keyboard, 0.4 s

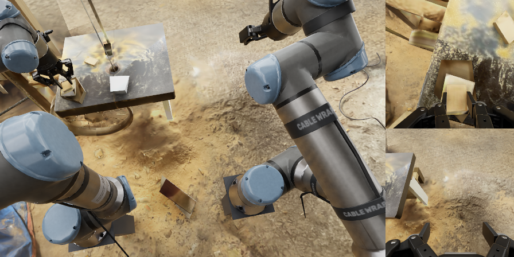R 192 530 510, -10 88 46, 98 1 18, 87. L -483 745 507, 5 100 -3, 88 -3 48, 36. Camera 1455, 0 92 40, 100 0 0

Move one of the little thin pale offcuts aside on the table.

L> r28 w3 x36
